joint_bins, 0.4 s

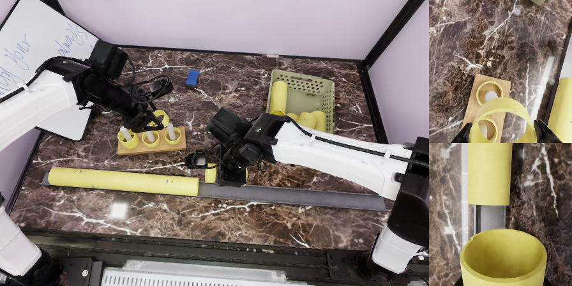R joints 58 113 88 -49 -10 -32, 229 -28 90, 0 32 -95, 100 -5 -2, 52. L joints -24 109 91 -50 30 38, 368 142 152, 8 -59 -81, -93 -33 15, 52. Camera 0 5 724, 45 -3 -89, -2 -100 2

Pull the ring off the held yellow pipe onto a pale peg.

140 141 139 119 136 140 32 127 136 138 113 99 131 32
